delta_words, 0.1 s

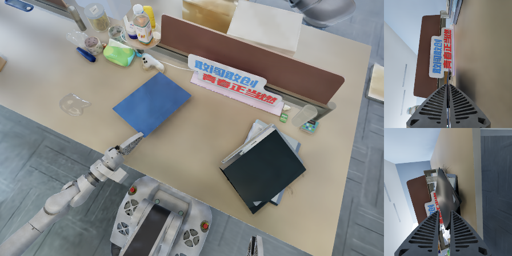R 232 837 -114, 27 25 93, -27 95 -18, 24. L -226 867 293, 67 7 74, -1 100 -9, 2. Base. Camera 949, 0 93 36, 100 0 0

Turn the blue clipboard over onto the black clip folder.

R right 0 open 1 L left 1 up 20 away 5 tipnear 3 tipright 3 close 2 B500500500
